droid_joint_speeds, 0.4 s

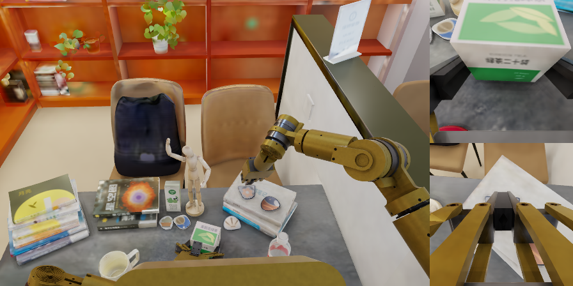R joints -160 -96 121 -45 126 50 51, 695 -156 136, 50 4 -86, 9 -100 1, 0. L joints 39 91 13 -74 -1 74 -100, 508 8 28, 73 -23 -64, -29 -96 0, 83. Camera -111 15 1014, 76 -4 -65, -5 -100 1

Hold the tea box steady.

[0.00, 0.00, 0.00, 0.00, 0.00, 0.00, 0.00, 1.00, 0.01, 0.00, 0.00, -0.03, 0.01, 0.03, -0.01, 0.18]
